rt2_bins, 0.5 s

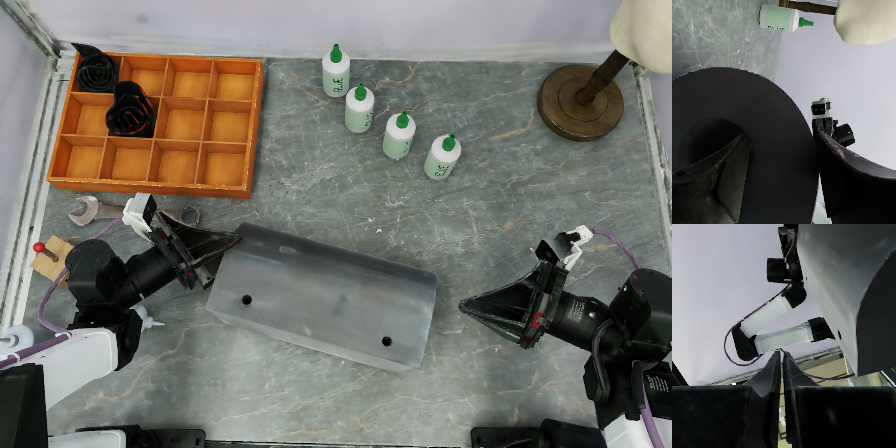R 204 -172 224, 45 88 -17, -29 -4 -96, 0. L 307 163 123, 61 -77 -19, 18 -10 98, 53. Camera 116 2 866, 29 0 -96, -1 -100 0

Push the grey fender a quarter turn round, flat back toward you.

0 128 128 128 128 128 128 255 128 131 127 129 130 133 206
